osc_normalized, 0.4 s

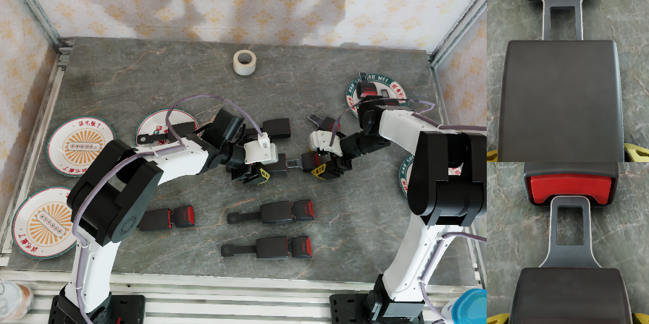R 357 -199 22, -5 70 -71, 100 6 -1, 53. L 350 -69 14, 4 -75 -66, -100 -5 0, 48. Camera 3 8 839, 40 -2 -92, -1 -100 2

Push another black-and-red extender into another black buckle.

[-0.004, 0.000, -0.003, 0.000, 0.000, 0.000, 0.75, 0.000, 0.000, 0.000, 0.000, 0.000, 0.000, 0.89]
